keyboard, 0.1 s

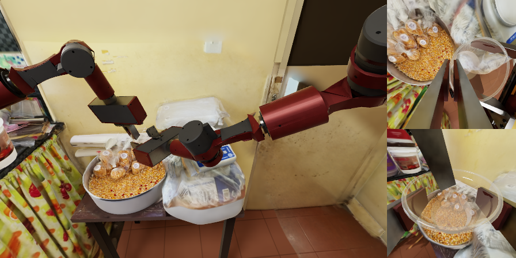R -172 375 504, -73 30 61, 64 -1 77, 70. L -203 362 515, 25 95 18, 92 -17 -36, 5. Base. Camera 697, 0 55 84, 100 1 0

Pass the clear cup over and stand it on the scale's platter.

R> x5 L> d1 f1 s1 x3
